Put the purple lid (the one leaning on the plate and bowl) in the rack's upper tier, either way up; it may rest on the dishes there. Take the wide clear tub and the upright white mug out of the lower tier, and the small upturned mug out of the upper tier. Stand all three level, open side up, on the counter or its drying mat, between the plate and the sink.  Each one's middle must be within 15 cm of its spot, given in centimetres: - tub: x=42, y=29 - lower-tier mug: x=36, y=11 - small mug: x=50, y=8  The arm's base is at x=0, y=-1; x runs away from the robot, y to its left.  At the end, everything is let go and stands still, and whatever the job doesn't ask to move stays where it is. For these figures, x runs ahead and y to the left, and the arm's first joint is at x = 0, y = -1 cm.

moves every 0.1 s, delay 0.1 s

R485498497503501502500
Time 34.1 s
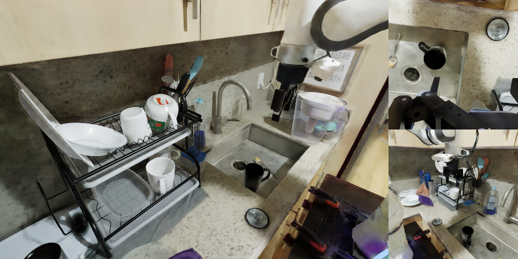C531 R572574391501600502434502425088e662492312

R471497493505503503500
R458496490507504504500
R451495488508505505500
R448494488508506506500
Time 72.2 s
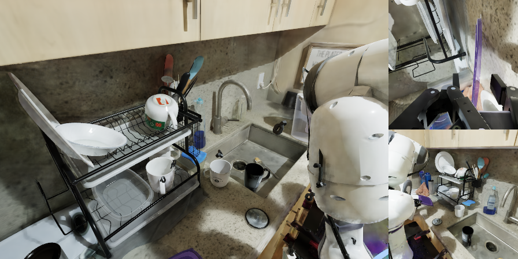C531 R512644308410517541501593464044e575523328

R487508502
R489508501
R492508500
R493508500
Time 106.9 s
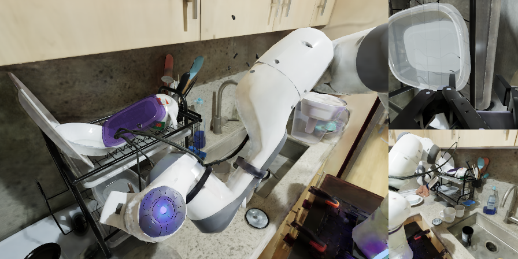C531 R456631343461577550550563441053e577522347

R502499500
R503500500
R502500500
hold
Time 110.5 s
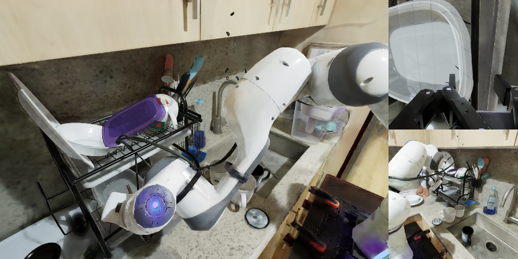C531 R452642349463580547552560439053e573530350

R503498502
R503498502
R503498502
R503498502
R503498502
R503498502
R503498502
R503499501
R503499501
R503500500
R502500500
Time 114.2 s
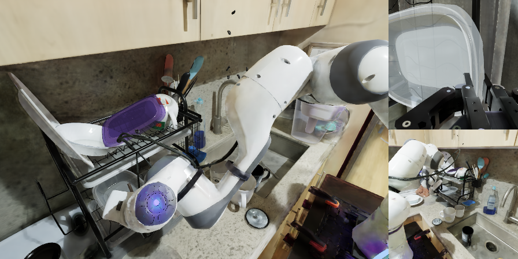C531 R453640349463580547552560439016e574528350

R541457484505500503490
R553466484505500502490
R559475487504500501490
R559481492504500501490
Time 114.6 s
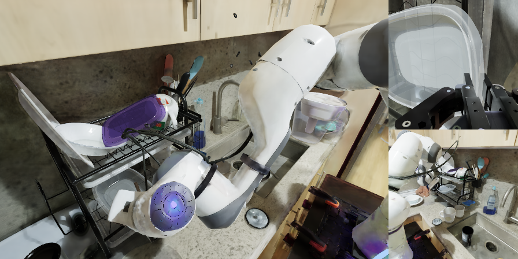C531 R461632342461579548551562440016e580519348

R545485498503500501490
R543489499503499501490
R542491498502497501490
R546493496501496501490
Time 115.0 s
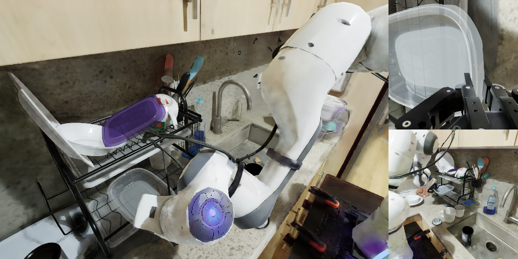C531 R475631339462579548552562440016e588510345

R536491498502496501490
R536491500502495501490
R537493500502493502490
R541496499502492502490
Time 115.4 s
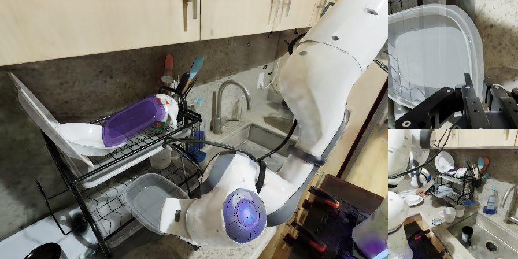C531 R488633336462581545555559441016e594505344

R532495501502493502490
R533495500502493502490
R534495499502492502490
R538497499501491502490
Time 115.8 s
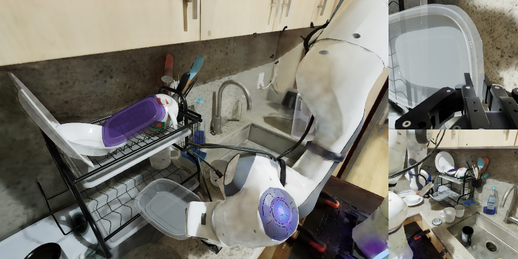C531 R500636335461582542559557443016e600500342

R530495500502492502490
R532497500501492502490
R534499498501491502490
R537500498501490502490
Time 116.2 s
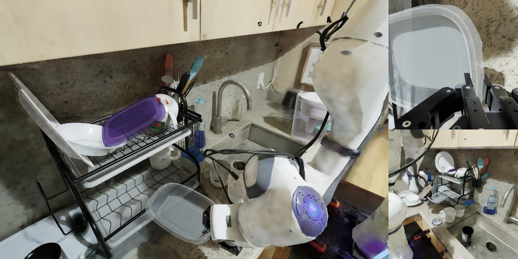C531 R512639333459583537563555446016e605497340

R528496500501492502490
R527498501501492502490
R527501500501492503490
R529505499501491503490
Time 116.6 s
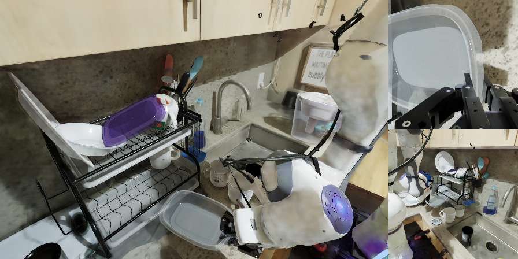C531 R524642331459585533568553449016e609495338

R522503500501493503490
R510506502502495503490
R498508503502496503490
R492510503502496504490
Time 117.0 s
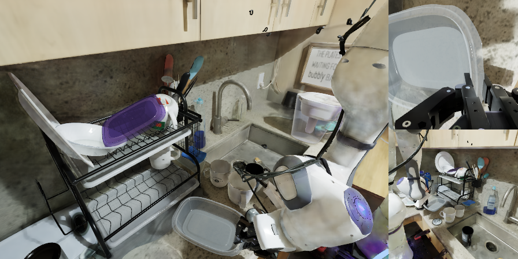C531 R534647330458586530571551452016e610494338

R489513503502497504490
R487514503502498503490
R486513503502498503490
R484511503502498503490
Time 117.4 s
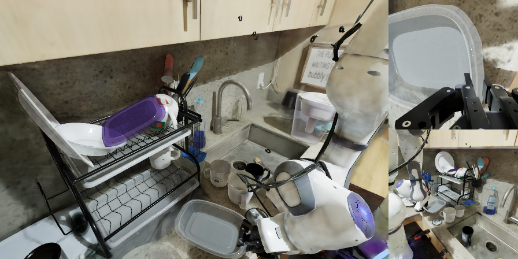C531 R536650330457586529571552453016e608495339

R482509502502497504490
R480508502502497504490
R480508502502498504490
R479506502502498504490
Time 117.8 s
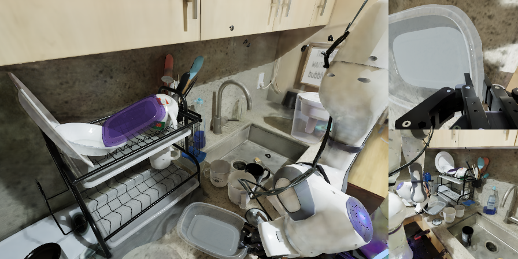C531 R537654331458586529572551453016e605497342

R479503502502498504490
R478500501502497504490
R479499501502497504490
R480499501502497504490
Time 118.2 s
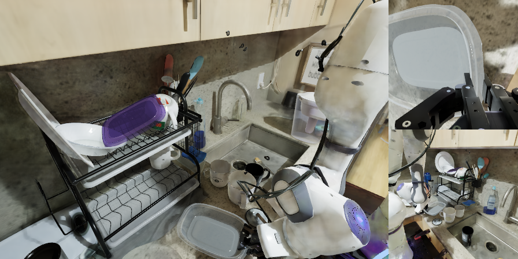C531 R537655331458586529572551453016e603498343

R480499502502497504490
R483499501501498504490
R488500500
R494500499
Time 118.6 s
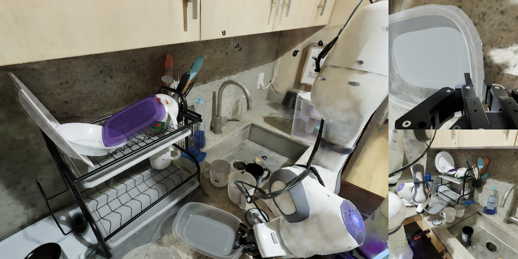C531 R533655331455584529571554455016e602499344

R498500499
hold
hold
R501498500
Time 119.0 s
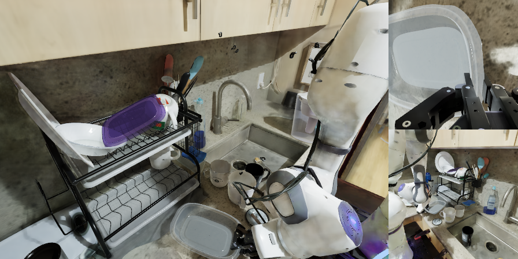C531 R532656331454584529571554455016e601500344

R501498501
R501498501
R501498501
R501498501
R501498501
R501498501
R501498501
R501498501
R501498501
R501498501
R501499501
hold
R502500500e501498495
Re501499495
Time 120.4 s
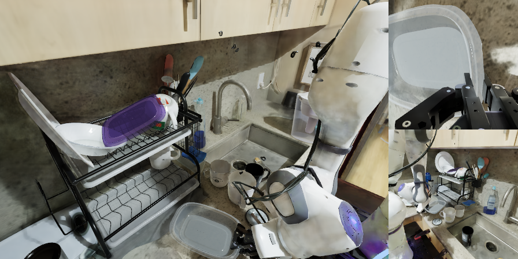C531 R532655331454584530571555455016e602500344

hold
R501499498
hold
hold
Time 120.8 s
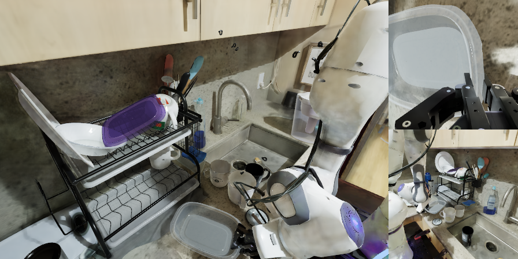C531 R532655331454583530570555455016e602499343

hold
hold
hold
hold
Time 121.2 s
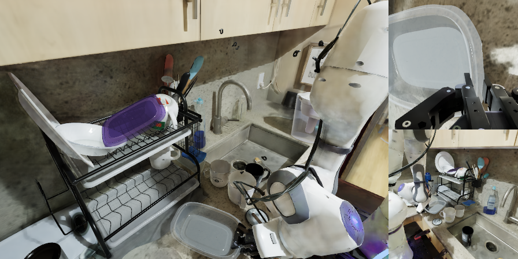C531 R532655331454584530571555455016e602499343

hold
R499500500500500500518
R499500500500500500518
R499500500500500500518
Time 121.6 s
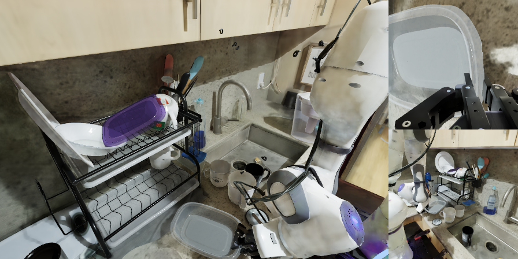C531 R532655331454584529571555455020e602499343

R499501500500500499509
hold
hold
hold
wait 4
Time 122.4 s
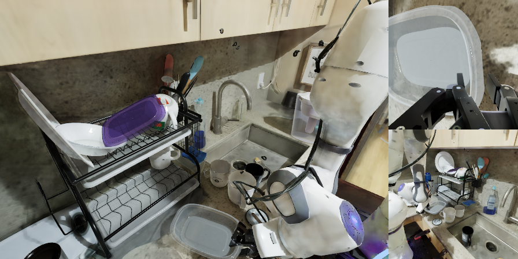C531 R532655331454584529571554455034e602499343

R506484495
R513468491
R512450493
R512436498503499502500
